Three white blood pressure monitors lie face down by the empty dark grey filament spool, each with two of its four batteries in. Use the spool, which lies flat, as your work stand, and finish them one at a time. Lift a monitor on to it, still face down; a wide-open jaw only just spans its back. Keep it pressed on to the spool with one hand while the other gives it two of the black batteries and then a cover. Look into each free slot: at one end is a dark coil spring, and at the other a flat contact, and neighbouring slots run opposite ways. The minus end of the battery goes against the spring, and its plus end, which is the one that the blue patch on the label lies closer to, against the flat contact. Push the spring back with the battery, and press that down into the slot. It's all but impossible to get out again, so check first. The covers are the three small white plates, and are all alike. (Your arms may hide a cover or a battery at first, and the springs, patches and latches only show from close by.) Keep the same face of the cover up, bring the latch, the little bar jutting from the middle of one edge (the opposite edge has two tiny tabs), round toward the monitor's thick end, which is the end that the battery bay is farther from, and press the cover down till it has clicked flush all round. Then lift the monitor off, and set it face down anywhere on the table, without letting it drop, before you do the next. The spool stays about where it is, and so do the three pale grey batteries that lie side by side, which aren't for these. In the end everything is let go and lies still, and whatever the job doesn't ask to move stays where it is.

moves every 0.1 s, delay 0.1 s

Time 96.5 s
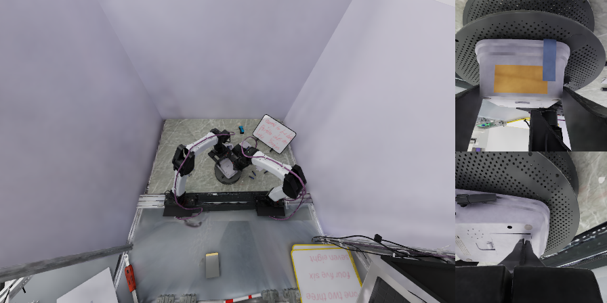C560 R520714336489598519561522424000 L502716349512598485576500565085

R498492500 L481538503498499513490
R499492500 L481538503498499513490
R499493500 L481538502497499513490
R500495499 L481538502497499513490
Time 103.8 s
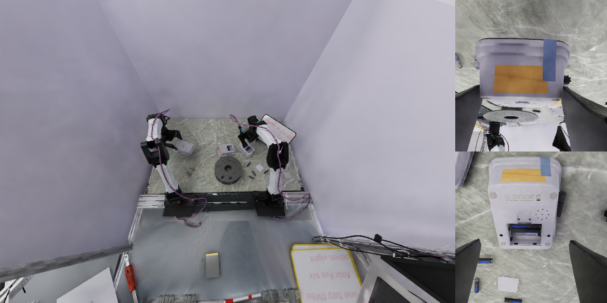C560 R548719393475594523571502570096 L416712382518598496526499597085

L504544499499503497490
L503544503
L502537505503502499490
L502531505504501499490
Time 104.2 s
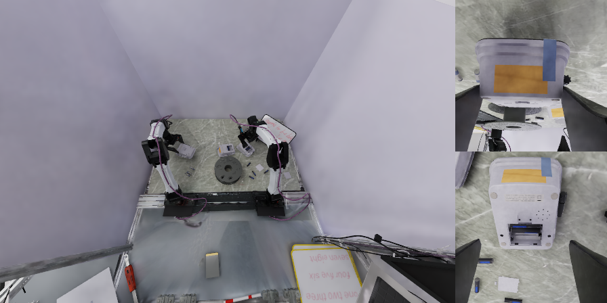C560 R548719393475594523571502570096 L416723381519598494527501596085

L502523504503501499490
L503518502501501498490
L504514500
L505515497497501497490
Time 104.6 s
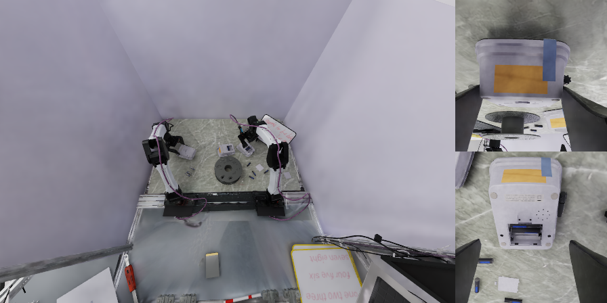C560 R548719393475594523571502570096 L416729382518598497527498596085

L505517495496501497490
L505517493495501497490
L505514494496501497490
L505511494496501497490
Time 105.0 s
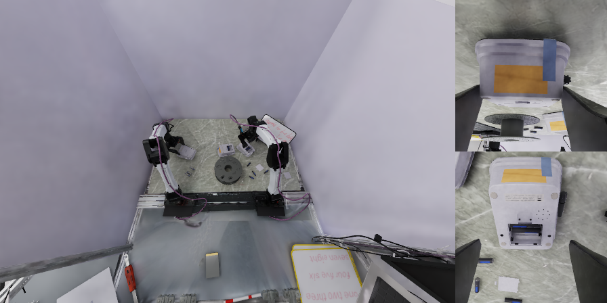C560 R548719393475594523571502570096 L416731382518598496527499596085

L506509494497501497490
L506509494497501497490
L506508494497501497490
L506508494497501497490
L505508495497501497490
L505506496498501497490
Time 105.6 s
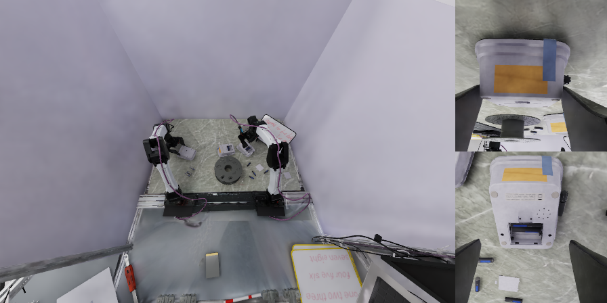C560 R548719393475594522571502570096 L416732382518598494527500596085

L504502498
L503502498
L502502498
L502502499
